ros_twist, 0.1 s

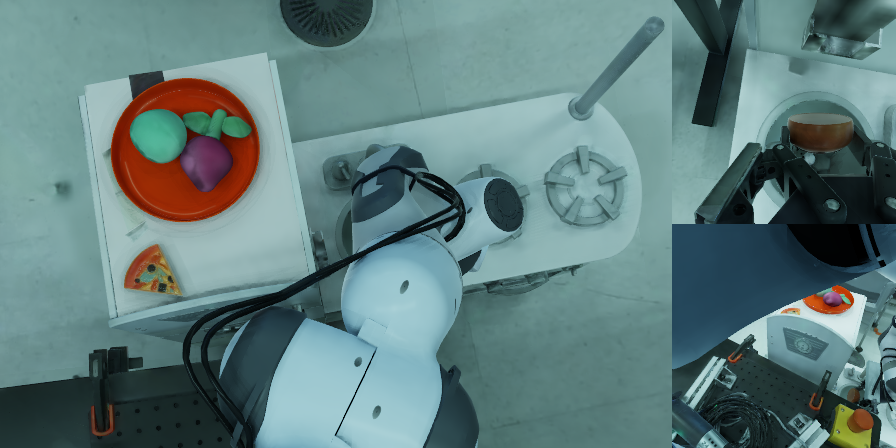R 499 -255 -310, 4 43 -90, 96 22 15, 59. Camera 303 -170 967, 18 -2 -98, -11 -99 0

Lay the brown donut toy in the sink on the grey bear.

twist: {linear: {x: 0.020, y: 0.020, z: -0.089}, angular: {x: 0.02, y: -0.02, z: 0.00}}
gripper: {position: 0.018}
